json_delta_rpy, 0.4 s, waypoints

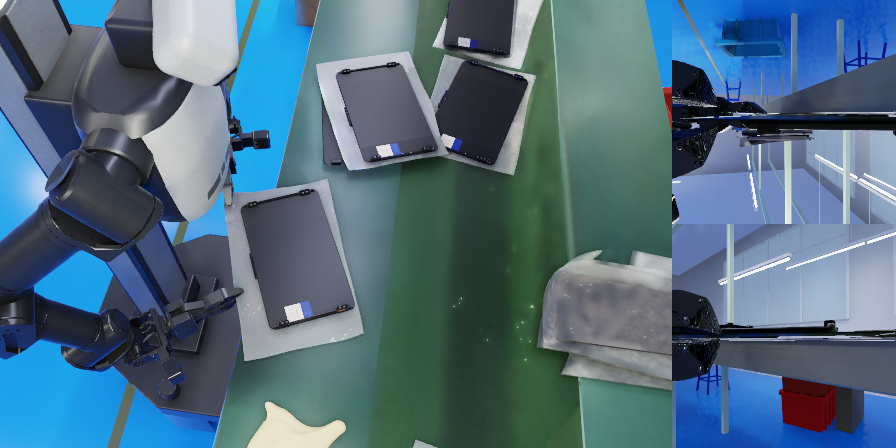R 101 -113 3, 81 59 0, 0 0 -100, 3. L 23 121 3, 33 -94 0, 0 0 100, 18. Camera 404 -660 1242, -7 52 -85, 99 14 0

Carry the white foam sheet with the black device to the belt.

{"right": {"position": {"x": -13.4, "y": 6.8, "z": 0.5}, "rotation": {"roll": 0.2, "pitch": 0.0, "yaw": -4.4}, "grip": 0.00}, "left": {"position": {"x": 7.1, "y": -10.5, "z": 0.8}, "rotation": {"roll": -0.2, "pitch": 0.2, "yaw": 11.8}, "grip": 0.26}}
